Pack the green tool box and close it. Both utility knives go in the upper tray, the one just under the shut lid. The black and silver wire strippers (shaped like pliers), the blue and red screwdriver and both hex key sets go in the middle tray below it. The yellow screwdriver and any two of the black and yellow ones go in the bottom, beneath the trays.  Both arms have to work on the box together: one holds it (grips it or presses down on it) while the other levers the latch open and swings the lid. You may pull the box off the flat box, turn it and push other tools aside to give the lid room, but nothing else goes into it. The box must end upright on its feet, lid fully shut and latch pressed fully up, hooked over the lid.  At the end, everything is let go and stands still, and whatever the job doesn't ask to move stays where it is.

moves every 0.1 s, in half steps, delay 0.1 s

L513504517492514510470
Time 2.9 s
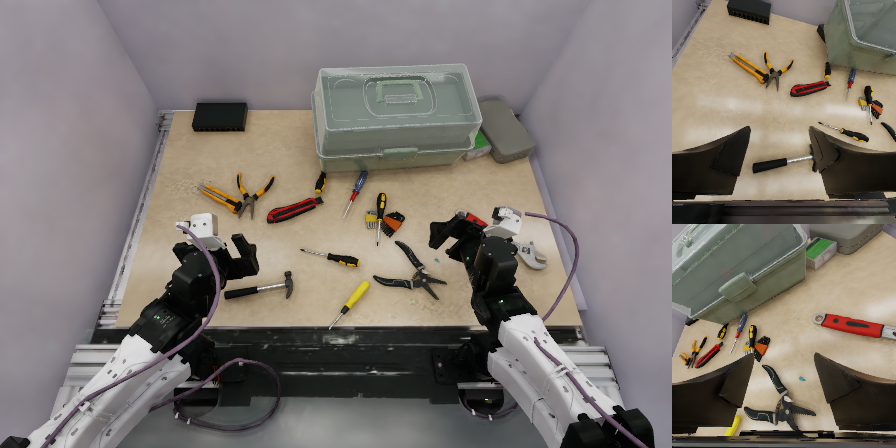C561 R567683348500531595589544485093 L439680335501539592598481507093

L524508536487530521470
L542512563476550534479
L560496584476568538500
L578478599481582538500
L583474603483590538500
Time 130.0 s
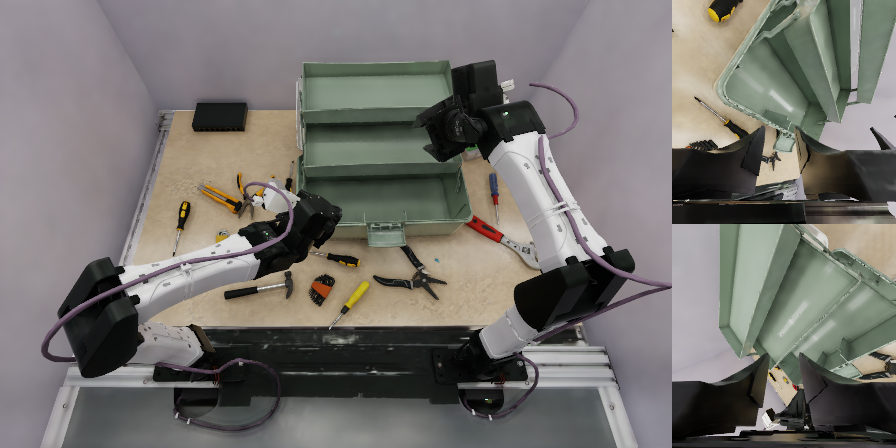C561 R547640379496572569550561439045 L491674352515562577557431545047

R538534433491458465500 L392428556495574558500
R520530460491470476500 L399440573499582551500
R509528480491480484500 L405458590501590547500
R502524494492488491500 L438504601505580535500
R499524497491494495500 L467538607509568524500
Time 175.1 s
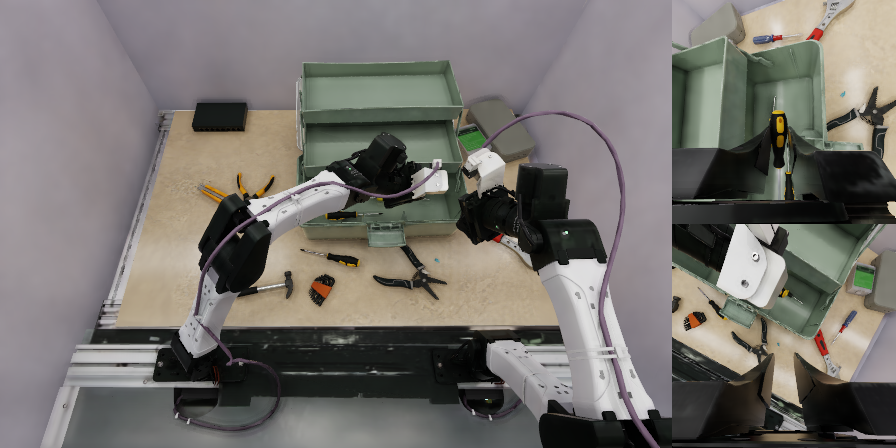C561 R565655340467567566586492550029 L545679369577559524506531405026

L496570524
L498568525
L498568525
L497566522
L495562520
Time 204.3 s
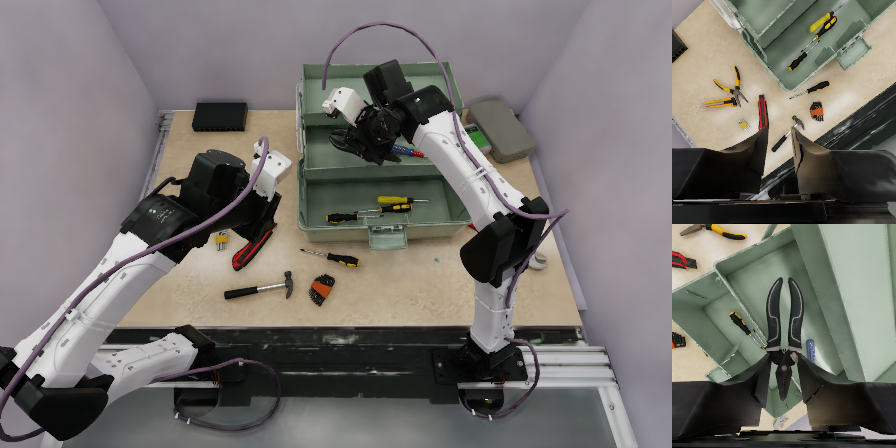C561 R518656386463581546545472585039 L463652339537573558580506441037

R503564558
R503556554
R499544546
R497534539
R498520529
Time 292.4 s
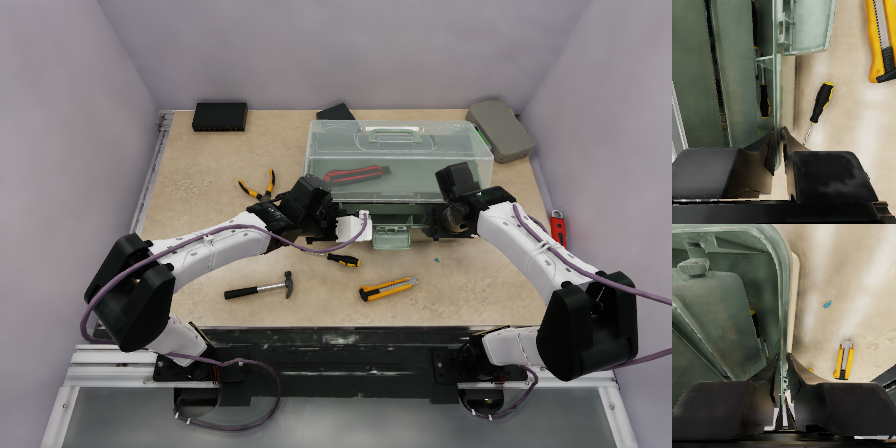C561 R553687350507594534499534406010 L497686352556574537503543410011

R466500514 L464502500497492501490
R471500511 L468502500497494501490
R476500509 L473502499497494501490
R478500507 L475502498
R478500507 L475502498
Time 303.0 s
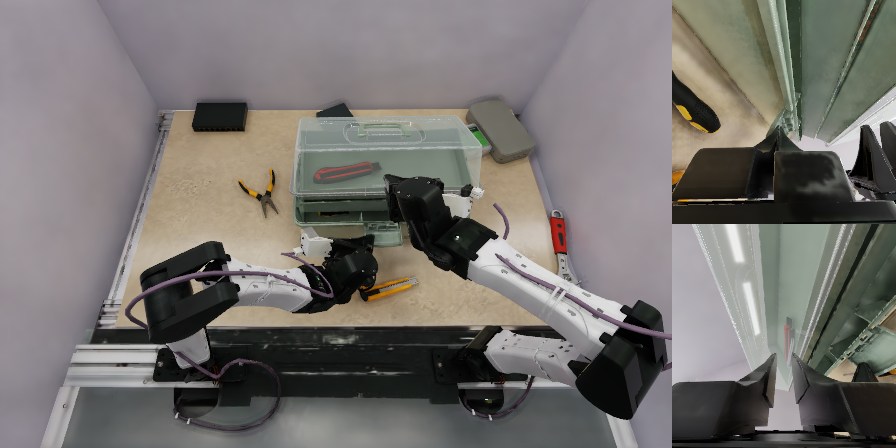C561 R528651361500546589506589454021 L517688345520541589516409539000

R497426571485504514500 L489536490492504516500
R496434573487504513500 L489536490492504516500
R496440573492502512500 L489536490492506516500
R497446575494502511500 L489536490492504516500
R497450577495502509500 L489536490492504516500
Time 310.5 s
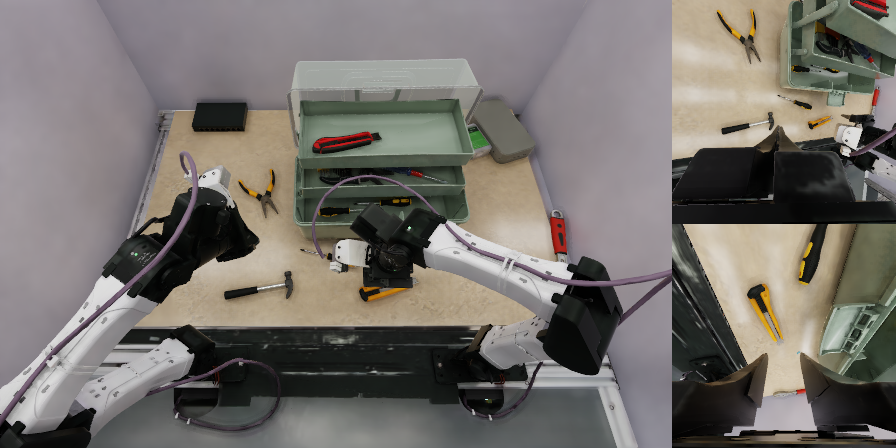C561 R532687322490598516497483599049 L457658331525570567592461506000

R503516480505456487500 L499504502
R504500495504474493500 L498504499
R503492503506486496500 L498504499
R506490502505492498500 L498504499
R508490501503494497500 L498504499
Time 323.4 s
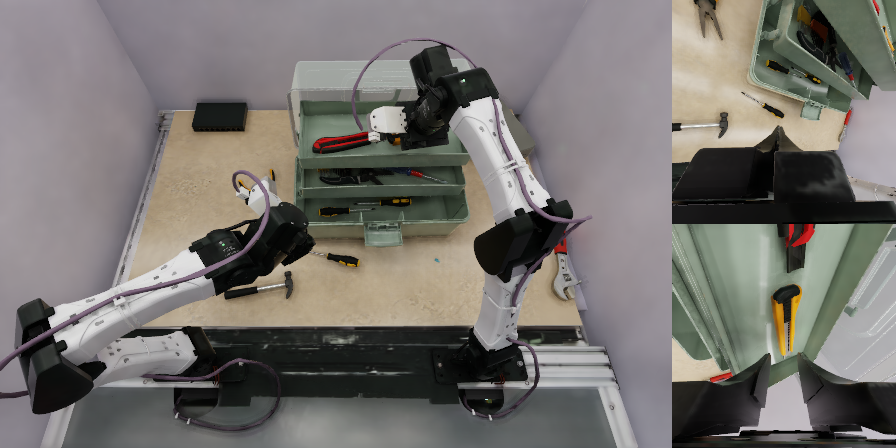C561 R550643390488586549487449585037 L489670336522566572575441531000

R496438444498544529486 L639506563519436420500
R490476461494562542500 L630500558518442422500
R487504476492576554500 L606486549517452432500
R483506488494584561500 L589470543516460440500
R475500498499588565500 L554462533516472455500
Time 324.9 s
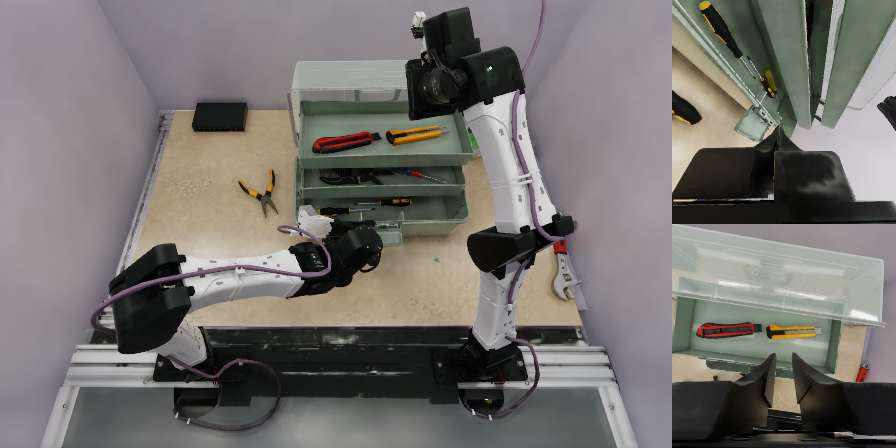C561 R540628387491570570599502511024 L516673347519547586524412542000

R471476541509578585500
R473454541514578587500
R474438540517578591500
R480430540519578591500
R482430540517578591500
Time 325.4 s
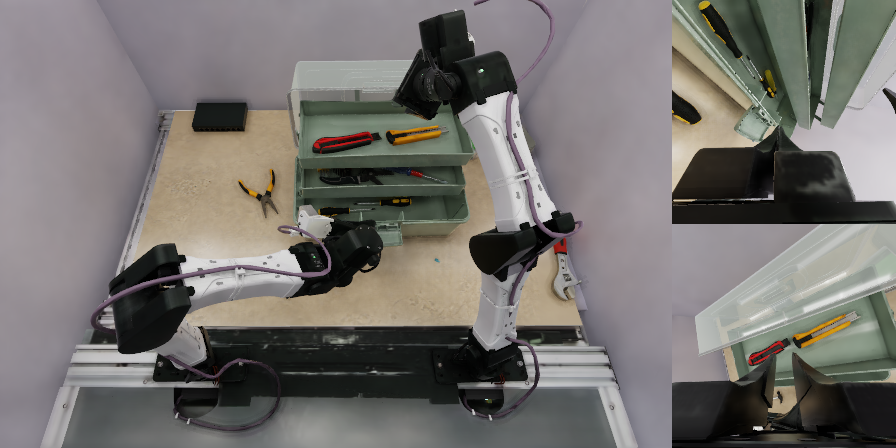C561 R533628393490566574584546471024 L516673347519546586524412542000

R483434543518578589500
R482436545516578588500
R488442542516576584500
R483444537514572581500
R485464531514558564500
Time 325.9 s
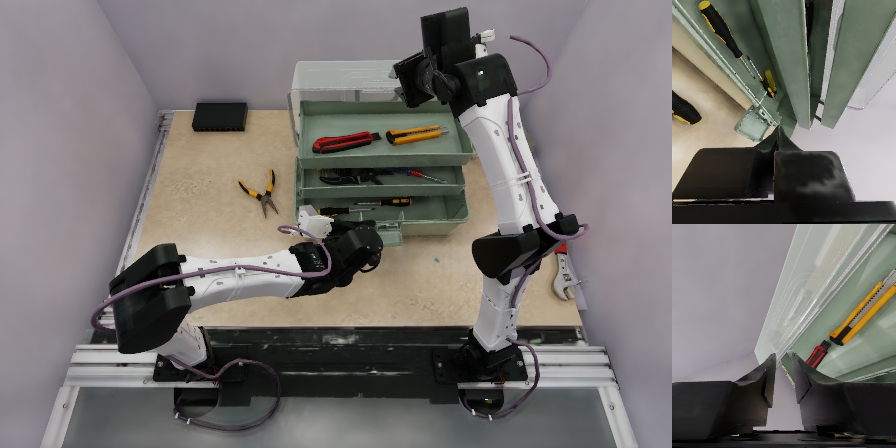C561 R530619399494558582534578447024 L516673347519547586524412542000

R490482528512546551500
R498508525510532531500
R504522514508522520500
R504502506511514512500
R504474501514510509500
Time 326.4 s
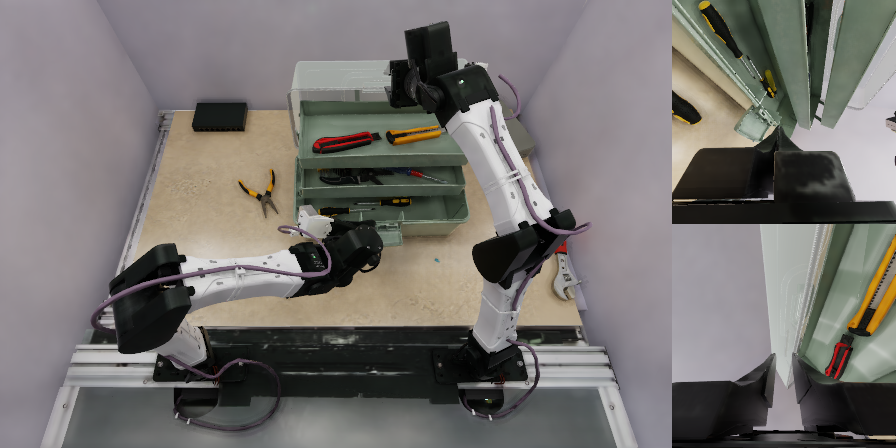C561 R527624403499558582504582443024 L516673347519547586524412542000

R502458501516508508500
R504464501513508505500
R504472499510506501500
R503476497508506501500
R503478497508504501500
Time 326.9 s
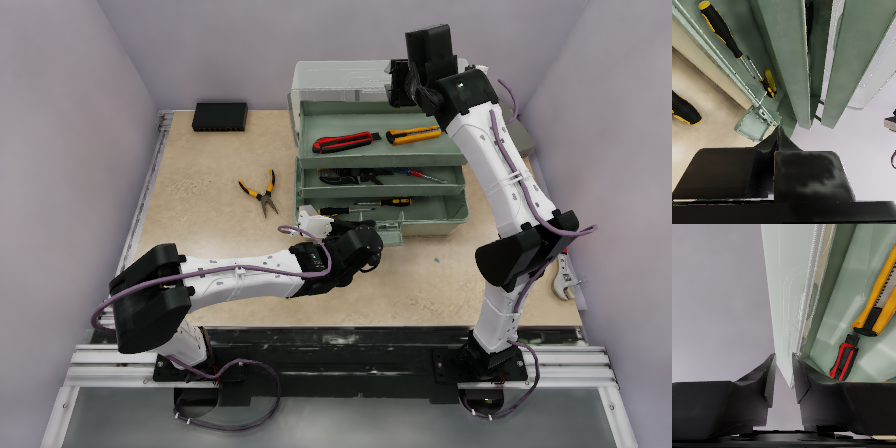C561 R527623404499555584501584445024 L516673347519547586524412542000

R501482496506504502500
R503492497
R502506501
R499514502
R497516503
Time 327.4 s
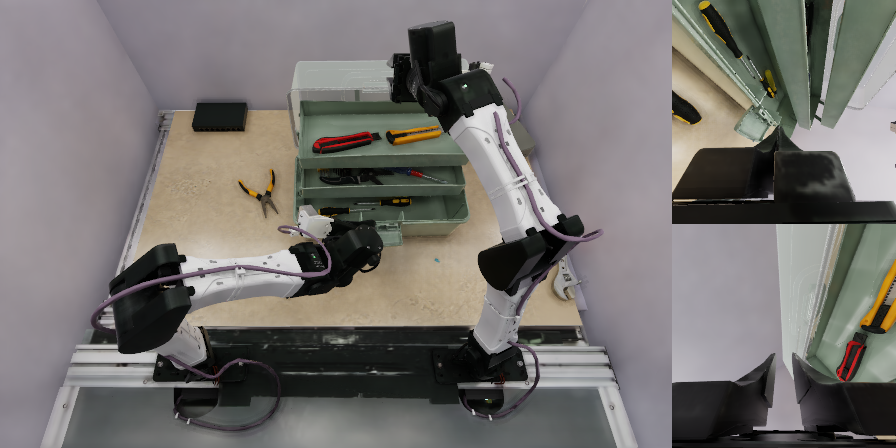C561 R528618403500551586498586450024 L516673347519547586524412542000

R497516501
R497514501
R497514501
R497510501
R497508501
R497508501
R497508501
R499508502
R499508502
R497508501
R497508501
R497506501
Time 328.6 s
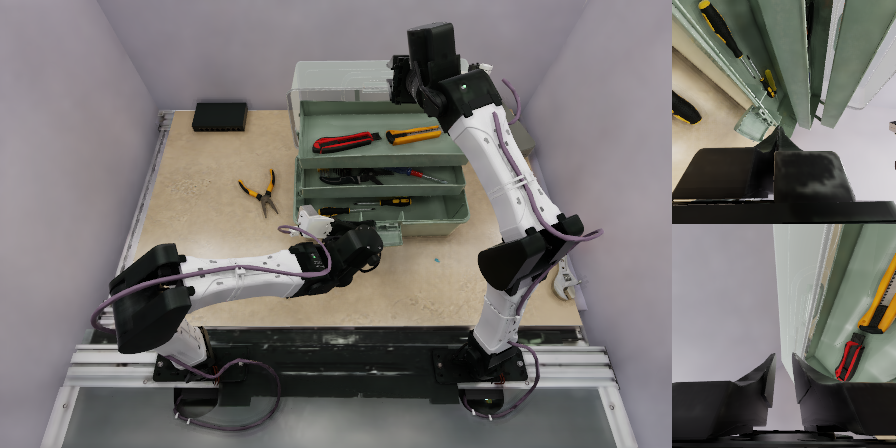C561 R528619403501551586498586449024 L516673347519547586524412542000

R499506504
R497504501
hold
R500496500
R500496500
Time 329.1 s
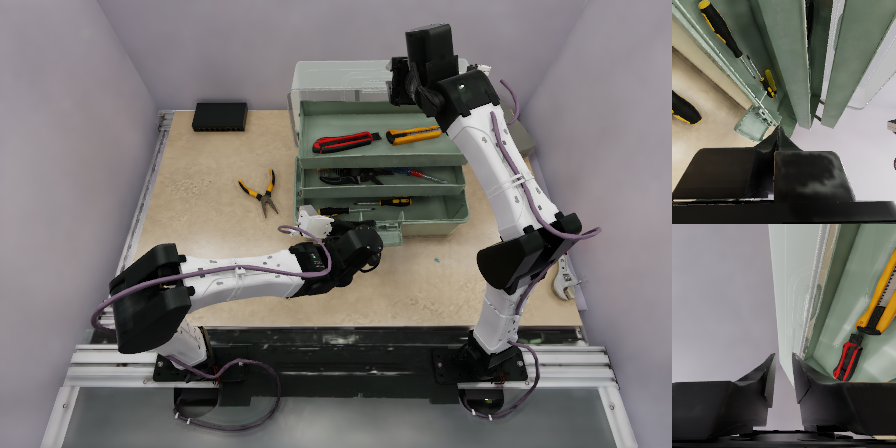C561 R528620404501552585499585448024 L516673346519547586524412542000

R500494500
R499508504 L497506527499496496500
R498520506 L494512553497494490500
R497534508 L496528556498494489500
R497536508 L495534551499494489500
R499534504 L502536526503498491500
R502548501 L499544508503502492500
R503546499 L490550499
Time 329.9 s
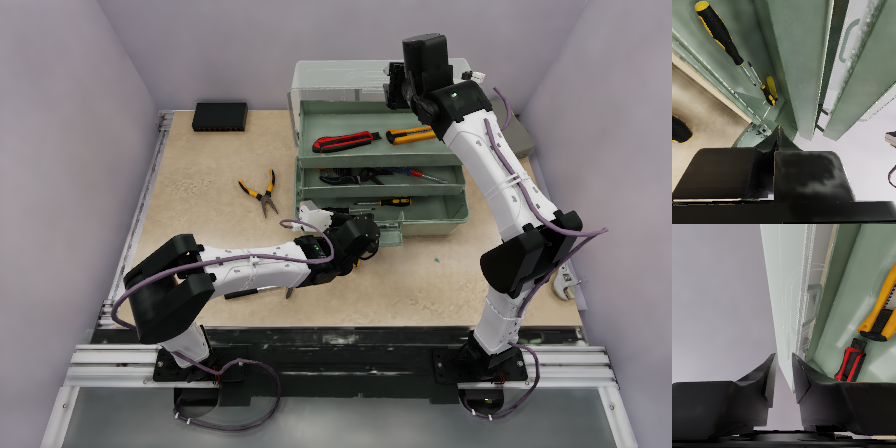C561 R527624406500548588496588452023 L516680354518547586519412544000

R504544495491498495500 L483550494
R505544491487498494500 L486532497
R506544489486498493500 L485530499
R507546481486498493500 L485530499
R507546473484498492500 L484530499497500508500
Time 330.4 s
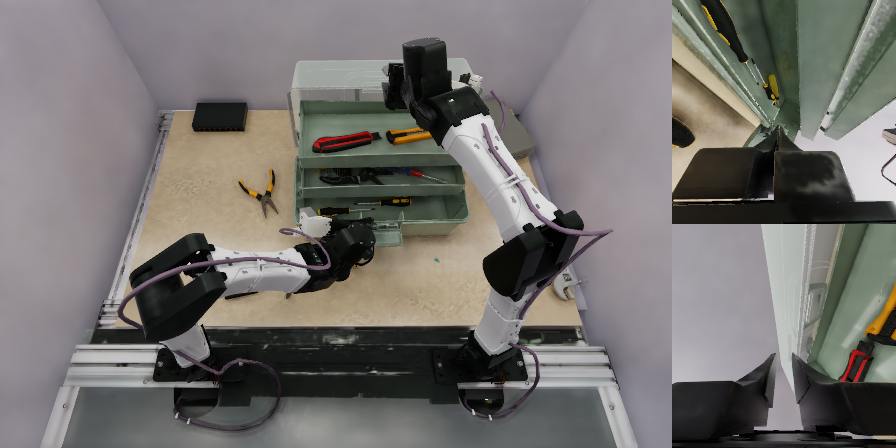C561 R527624407499546589495589454023 L517682353521545587515411543000

R507546467484498492500 L482530498497500508500
R507548460480498491500 L482530498497500508500
R507550456480498491500 L482528496497500509500
R508550452478498490500 L482528496496500511500
R508552446478498490500 L482528496495500513500
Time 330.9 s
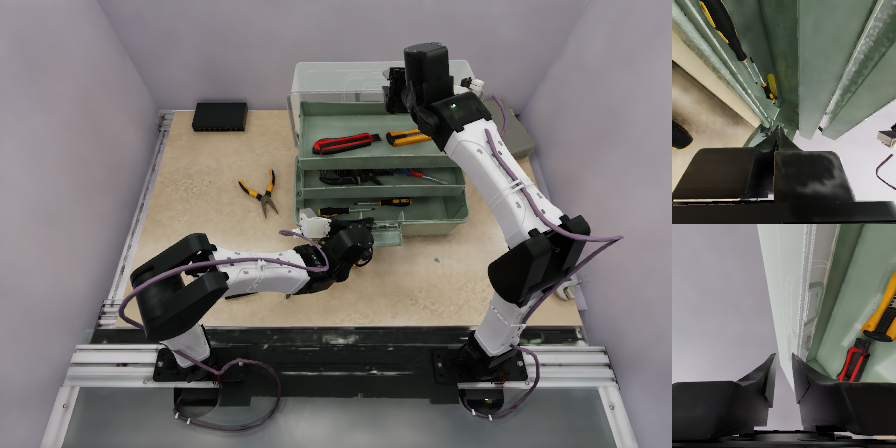C561 R527625404498546589495588454023 L517682354522544587513410542000

R507554443478498490500 L484528497495500513500
R509558437478500490500 L484526497495500513500
R508560433478500490500 L486524497496500511500
R510564423480500491500 L486522497496498511500
R510568415482500490500 L486522497496498511500
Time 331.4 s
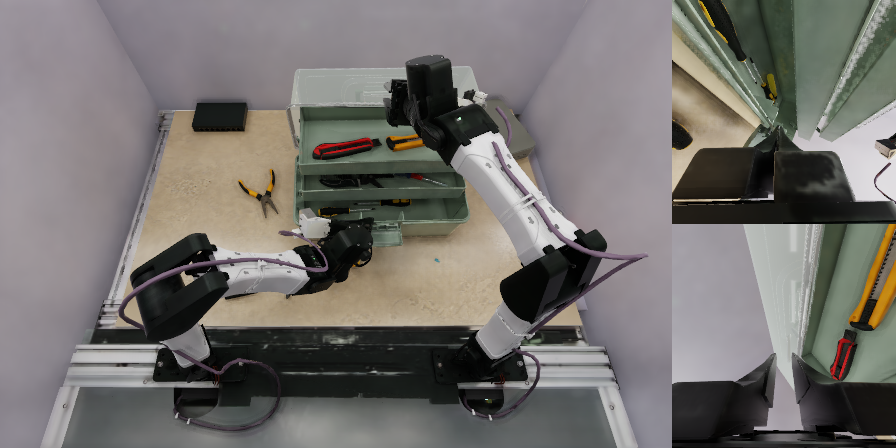C561 R527626396497549587494587451023 L517682354522543587513410541000

R509572412484500490500 L486524497496498511500
R510574417489502490500 L486522497496498511500
R509574425491504490500 L487494494496498511500
R509572431494504492500 L490464492496498511500
R511572438498506493500 L483444471497500516500
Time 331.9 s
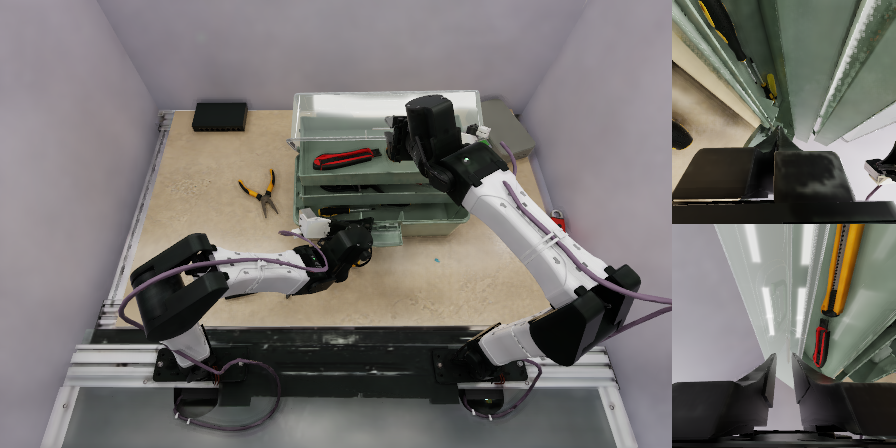C561 R527633378497551586497586448023 L516682353522544587514410542000

R511570444506506496500 L478424452499502515500
R511570451512506496500 L478424440503504510500
R511566457518508498500 L488418437508504501500
R511558468523510500500 L504420459512502489500
R512546477529512502500 L509430480512498483500
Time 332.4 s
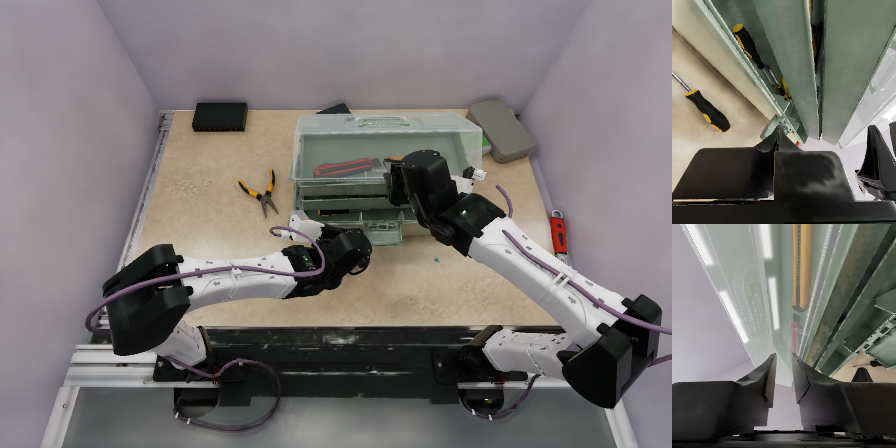C561 R527649363495551586502586449023 L509681344516553584532417546000

R513530486534514505500 L516434497512496479500
R513510492539516509500 L520434503512496477500
R515496499540516512500 L524428504514496473500
R515494501540516512500 L528426505514496471500
R514488503542514514500 L528428505514496471500
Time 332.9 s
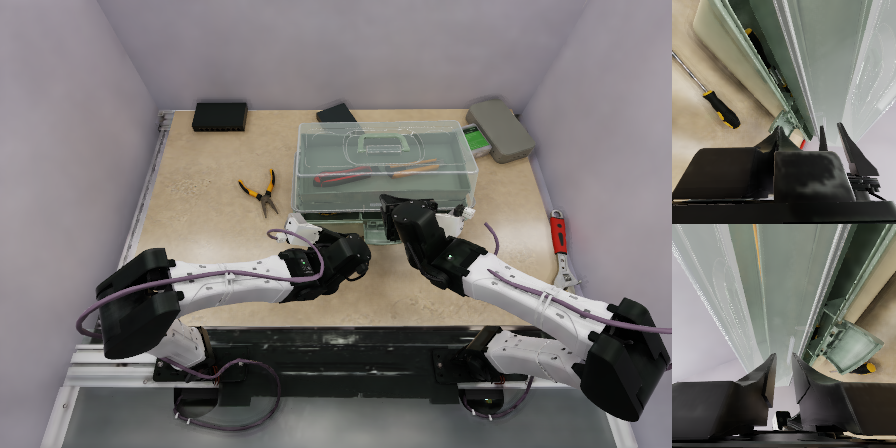C561 R527668354496545589506589455023 L507680342514553584535418546000

R513484505542514514500 L525436507511498474500
R511482506542514514500 L523452508507498479500
R508480509541514516500 L516468508505498485500
R505488510537512515500 L513482506503498491500
R506500506532510511500 L506494502
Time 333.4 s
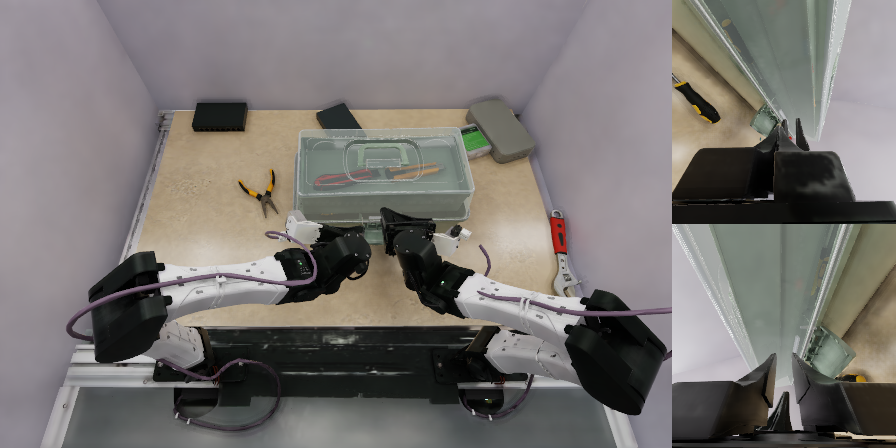C561 R528674352497532595502595468023 L510673343518547586525413542000

R508512501526508505500
R508524494521506501500 L503504499
R508524494512504496500 L501506498
R508524494505502491500 L501508498
R508522482498500487500 L499508497
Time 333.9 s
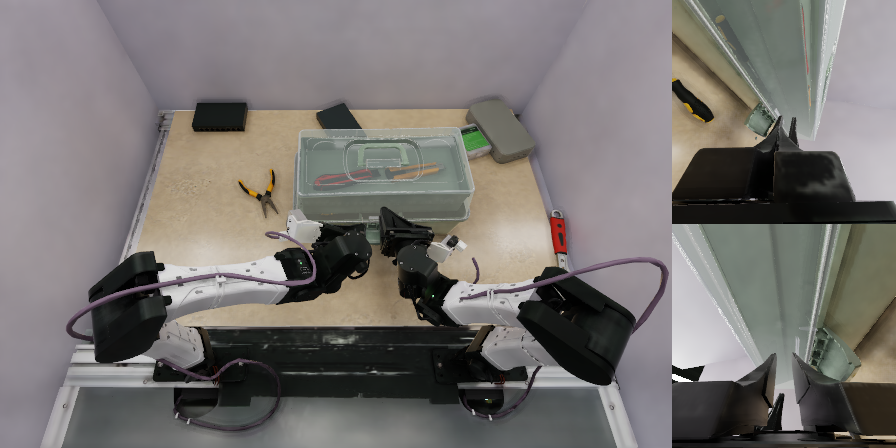C561 R527674353499516599492598484022 L511671343519546587523412541000

R509526467494500485500 L499508497
R511526457494500485500 L498508499
R513526456494502487500 L498508499
R515512474497506490500 L498508499
R517496489501508498500 L498508499
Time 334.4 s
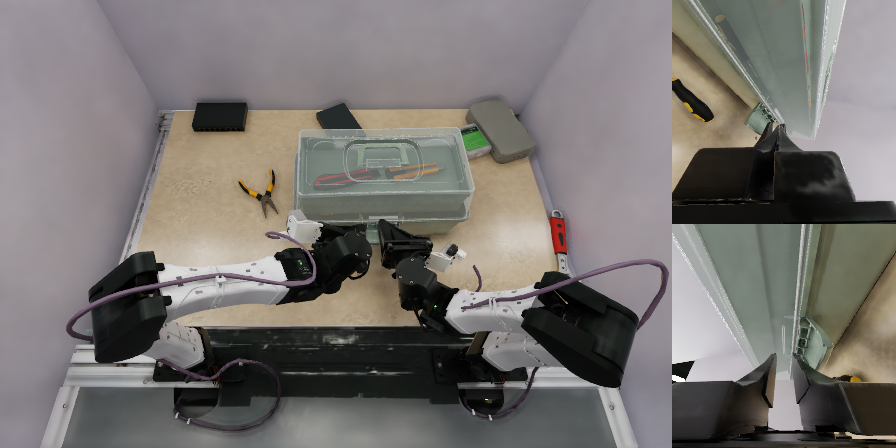C561 R527678347496519598498598481022 L511671343519546587523412541000

R517492500502508501500 L498508499
R515492501503508503500 L498508499
R513492500503508503500 L498508499
R512492502503508503500 L498506499
R510492501503506503500 L498504499
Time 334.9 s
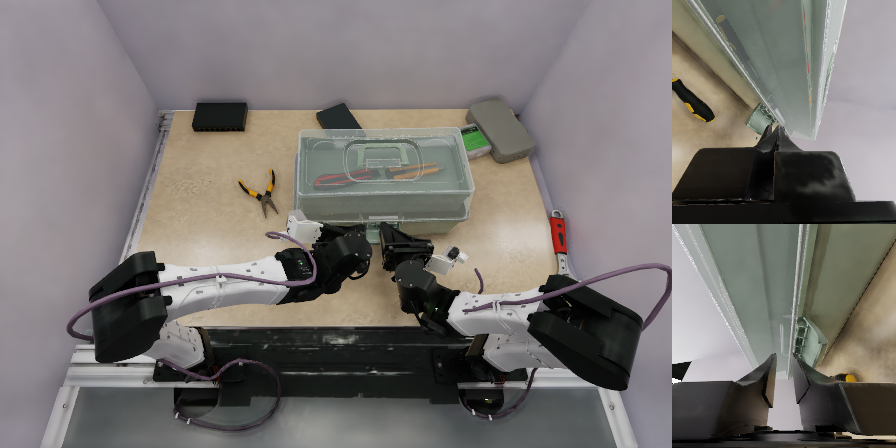C561 R528678346498519598499598481022 L511672343519546587524412542000

R506494500
R504494499
R500494500
R497494501
R497496501
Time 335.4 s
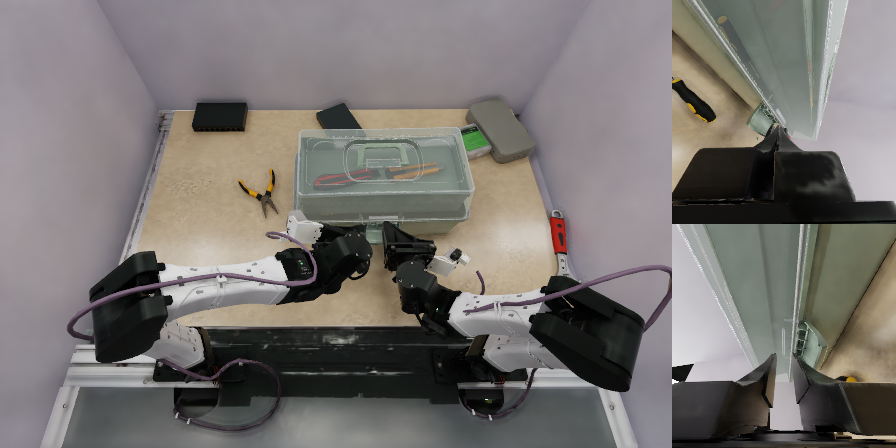C561 R529677346501518598499598482022 L511672343518546587524412542000

R497498501
R496498501
hold
hold
hold
hold
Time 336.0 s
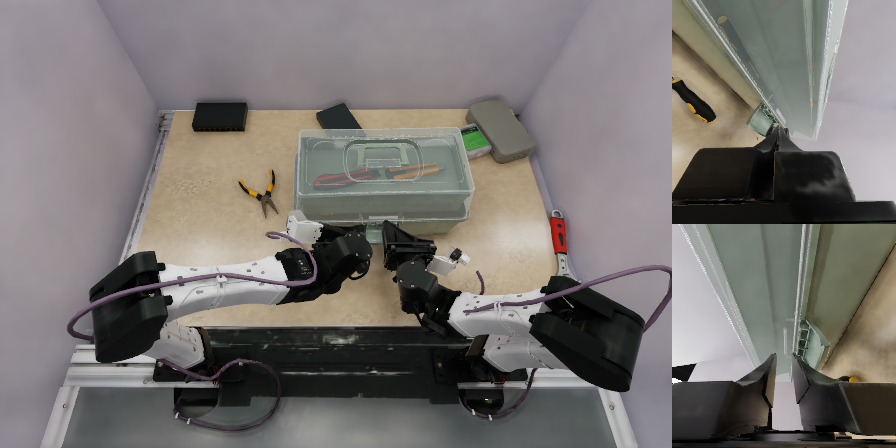C561 R529677346501517598497598483022 L511672343518546587524412542000

hold
R496490494496498494528 L482476504500514517500
R496476488493496489528 L463452510501526534500
R493462483490496486521 L440414515502542556500
R493450485490496486500 L425376523504554567500
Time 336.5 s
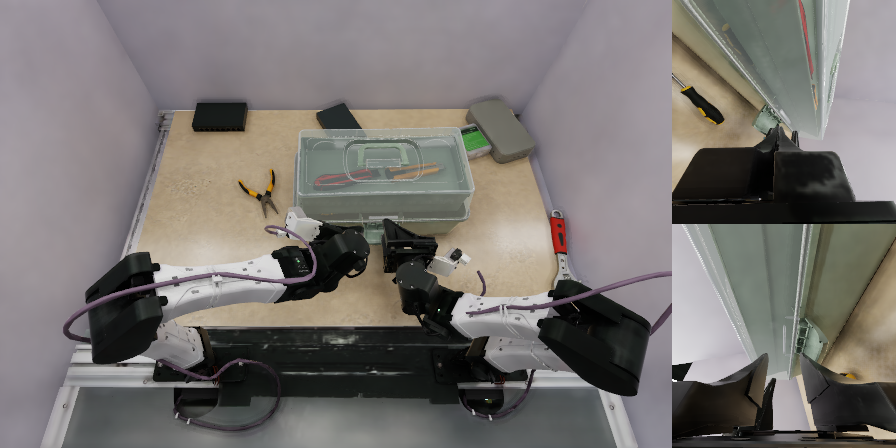C561 R528675345499519598499598481049 L508671343518549585535416541000

R493476478483496475500 L423372522506566580500
R495510471479496463500 L422398518502572592500
R493548459474494453500 L431444523503578601500
R495568454473494449500 L439472530503584602500
R500578464477498456500 L456500548506588599500
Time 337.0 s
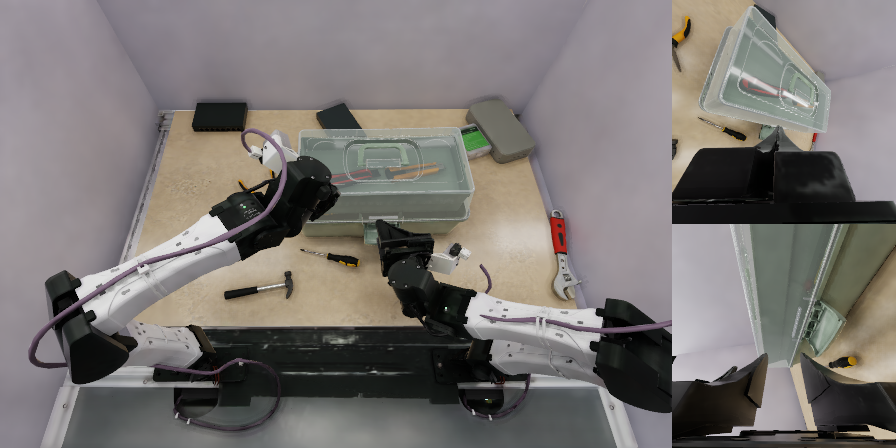C561 R523672338495528596515595473049 L492644354523554581579441517000

R507584475483500463500 L470514562508592594500
R511574491491504476500 L483520568511590584500
R513560500498506487500 L490514571513588574500
R516540503500506494500 L497504558513576560500
R511516504503506499500 L500494549513566547500
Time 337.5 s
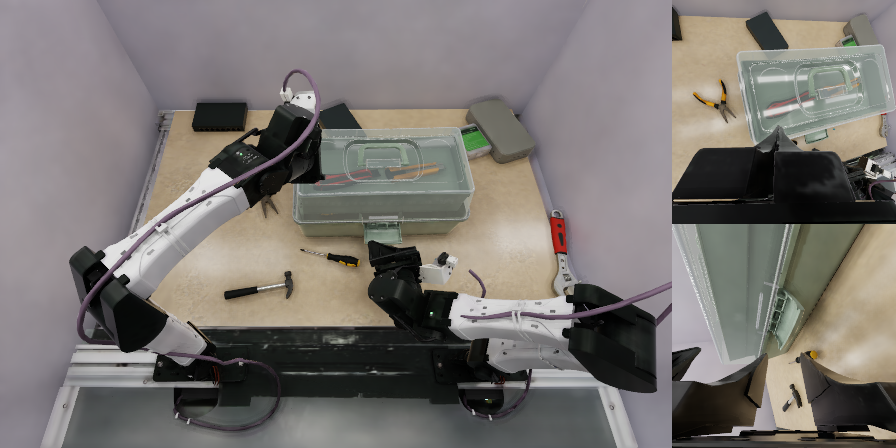C561 R523686335498537593530589465049 L487647368526565572597483481000

R511496517508508513500 L502508537511548529500
R514492528513512524500 L503522533509532516500
R519494538517514529500 L503530522506520506500
R517492544518516534500 L505534516506512500500
R512482544521514537500 L507534511505510498500
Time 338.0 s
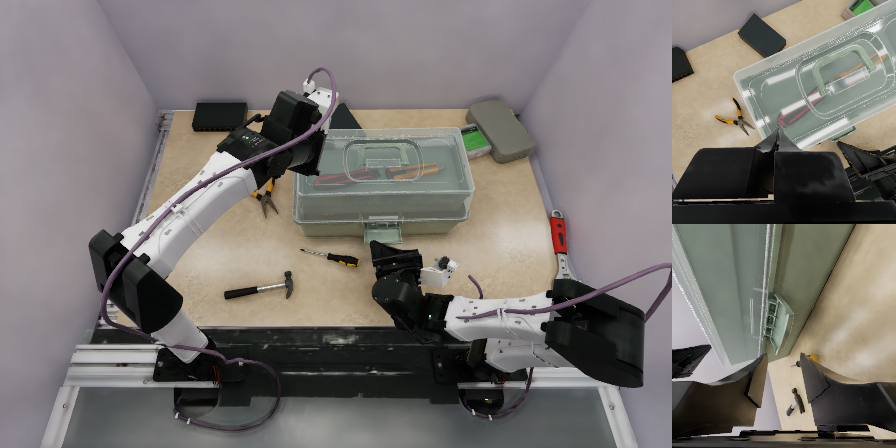C561 R524688337498533594520593468049 L486652373529568567592500460000

R506474544522512539500 L507528511508508496500
R503458535519508532500 L505518510508506494500
R500444530517504525500 L502524505508506496500
R499430521513502517500 L497524501503506497500
R500428517509500510500 L496524499
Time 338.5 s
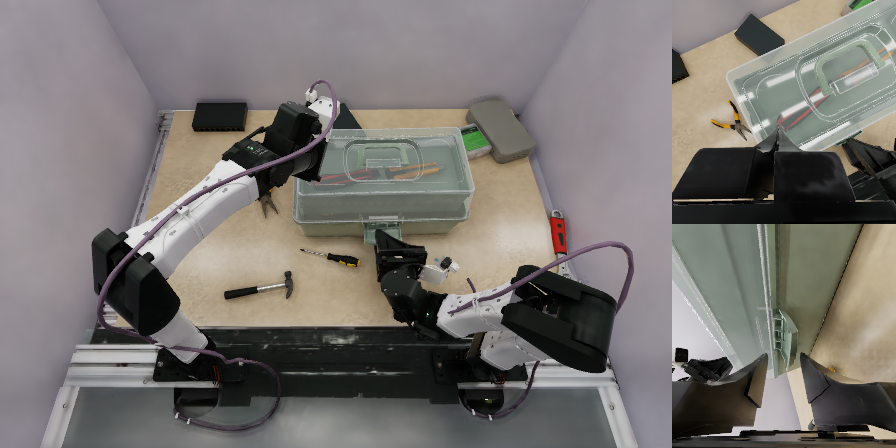C561 R525684343500523597501597477049 L487656374531565569591500459000

R502434520507500504500 L496524499497504501500
R500442525 L495524496495504502500
R498460529503500497500 L495524496495506502500
R497472528502500494500 L495524496495506502500
R497480528502498494500 L496524494494504504500
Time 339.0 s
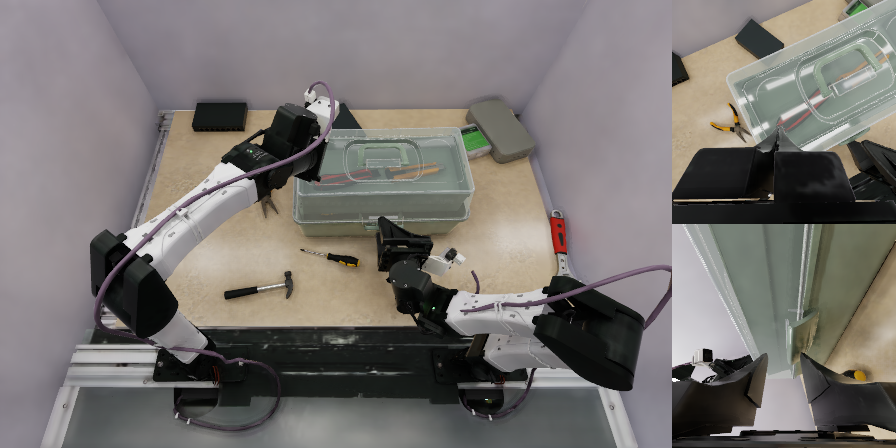C561 R526675346500519598497598481049 L488656375533563570591499458000

R496482530 L494524494494504504500
R496486530 L494524494494502506500
R493486532 L494524492494502506500
R491486531 L494524492494502506500
R491482531 L494524492492502506500
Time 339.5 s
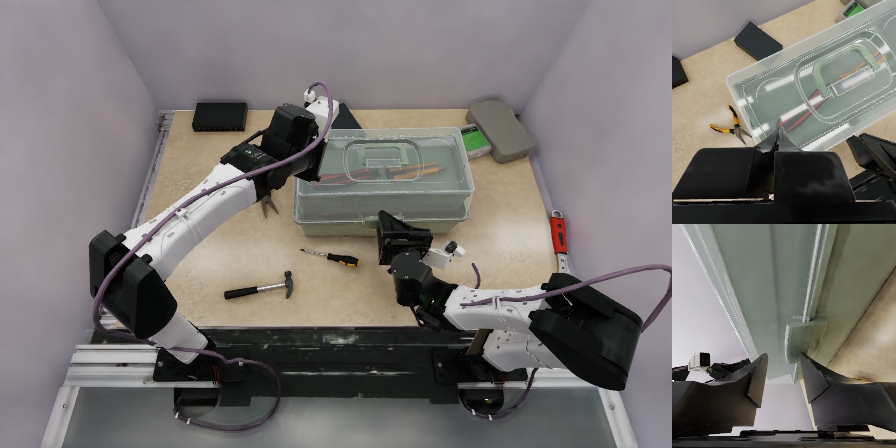C561 R526675349500519598498598481049 L488655375534563570590499457000

R493480527 L494524492492500506500
R498478525 L494524492492500506500
R499476523 L495524490492500506500
R500476523504504501500 L495524490492500506500
R501476522506504502500 L495524490492500506500
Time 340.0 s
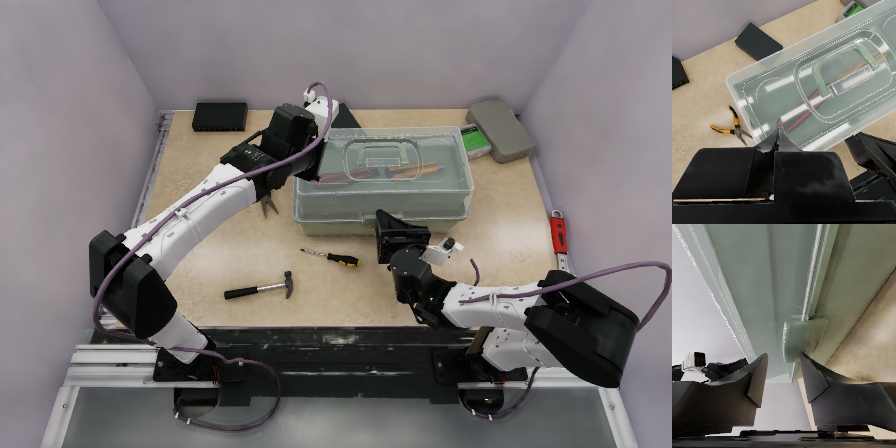C561 R525676350498520598500598480049 L488655375534562570590499457000

R501476522505504504500 L495522490492500506500
R501476522505504504500 L495524490492500506500
R501476522505504504500 L495522490492500506500
R501476522505504504500 L495524490492500506500
R501476522505504504500 L495524490492500506500
R499470502499502497500 L496498492492500506500
R500466481494502494500 L498474493492500506500
R504464465489500490489 L494448494492500506540
R510470453486500485489 L491424497495500502540
R525492452479500474491 L470410494490488499540
R541510455474502466500 L451398494487474494534
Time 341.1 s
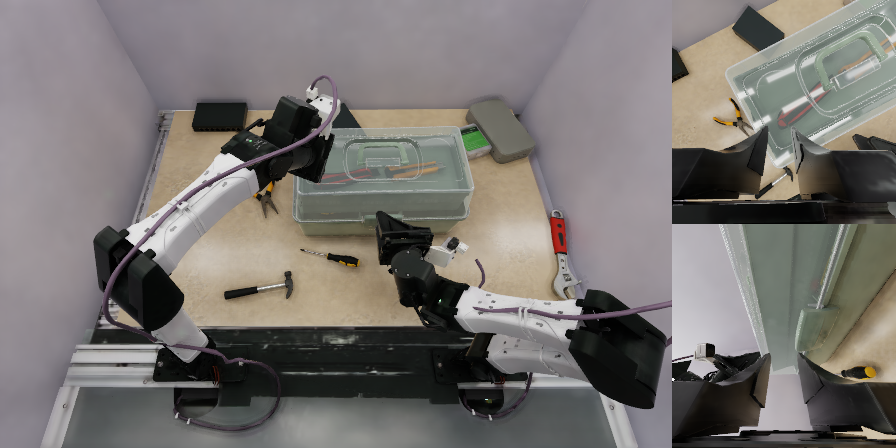C561 R524669345496522597501597478040 L486654373530571564590501457040

R579524466469500449500 L429404492480460491530
R610530475465496437500 L413422487474450491517
R648542481458490420500 L403456486465442492500
R669552482450484407500 L399482486460438493500
R665558474443476400500 L405530499461436495500
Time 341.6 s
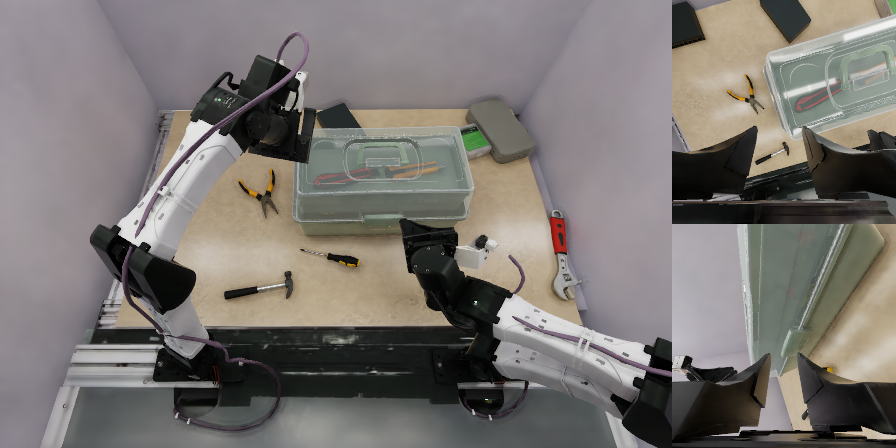C561 R542669341505536593524590463040 L471645372515582555598496480071

R652562465437468400500 L415564513464436494500
R642560462434462403500 L437592529472442495500
R640554463435460406500 L453610543480448495500
R628542466443456421500 L468618557487454494500
R615532472451452432500 L477614573496456492500
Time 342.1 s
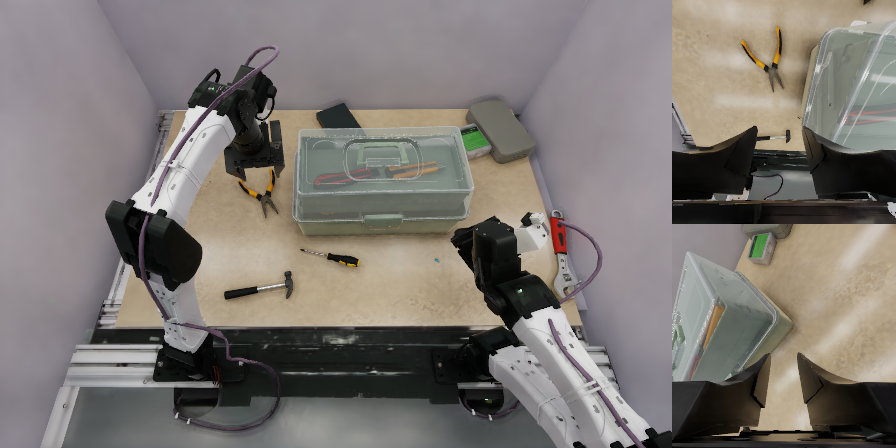C561 R579679337530558576567544440040 L453669371495597525598501518071

R606520480461450448500 L482600583504460493500
R602512486468450457500 L485590586506462494500
R605510496473448463500 L490568577511468493500
R611504504478444465500 L495552570513472494500
R629500513481440464500 L501516558516480495500
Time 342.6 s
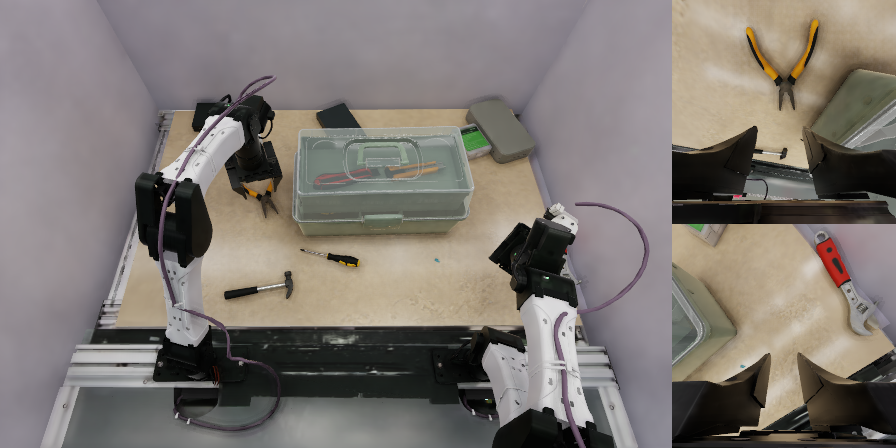C561 R603688331534571562582510443040 L447692378490599512593505536071

R648494517482436460500 L506492549521486495500
R654490519485436459500 L508478543521490495500
R653486521487436457500 L509472541523492495500
R629480523493442459500 L508472539520492496500
R609478523495450465500 L508472537520492496500
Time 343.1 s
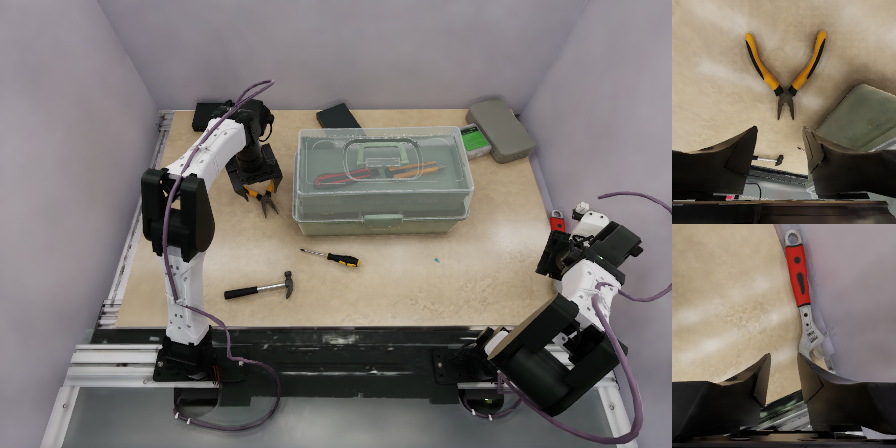C561 R629693328529578556592492463040 L447695380490599512592504539071

R569474522501462473500 L505472534518494498500
R540472520505474480500 L505472529516496497500
R520472515506484487500 L503472522513498498500
R514474515509488492500 L501476515509500499500
R512474515508492494500 L497482508
